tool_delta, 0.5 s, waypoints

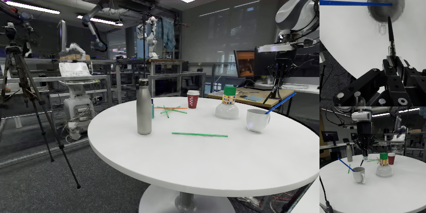R 570 85 745, -5 100 -1, -35 -1 94, 11. Camera 312, 0 26 97, 100 -1 0

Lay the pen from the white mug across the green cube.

R512637480493563516489
